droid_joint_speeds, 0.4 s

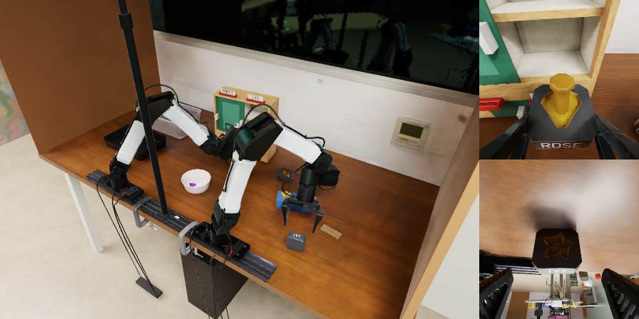R joints -36 108 71 -73 23 -45, 166 -453 80, -48 -12 -87, 23 -97 1, 90. L joints -52 122 73 17 -53 -24, 419 -82 130, 94 7 -33, 7 -100 -3, 60. Camera -598 -742 901, 67 47 -57, 57 -82 -1

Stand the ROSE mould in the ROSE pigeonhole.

[0.00, 0.00, 0.00, 0.00, 0.00, 0.00, 0.02, -0.01, 0.02, -0.01, 0.05, -0.02, 0.02, 0.79]
